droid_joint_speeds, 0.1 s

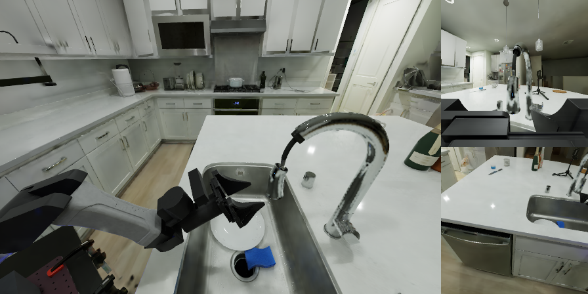R joints -36 144 93 72 0 0, 546 -401 165, 75 -55 37, -59 -81 0, 74. Camera 248 -511 495, 70 52 -50, 59 -81 -1

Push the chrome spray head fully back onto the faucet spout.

[0.02, 0.47, 0.74, -0.07, -0.01, -0.04, 0.00]
